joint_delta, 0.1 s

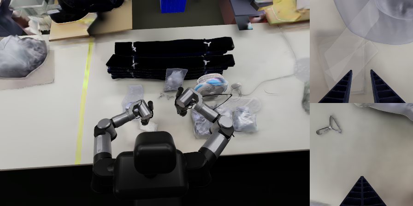R joints -62 -58 52 -92 -77 86 25, 391 -224 114, -1 -1 -100, -94 -34 1, 0. L joints -66 25 -63 -77 63 83 -42, 367 18 30, 0 0 -100, 93 -37 0, 35. Camera 20 -28 1292, 37 -2 -93, -6 -100 -1

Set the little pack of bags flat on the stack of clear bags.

L497500502499502502500501
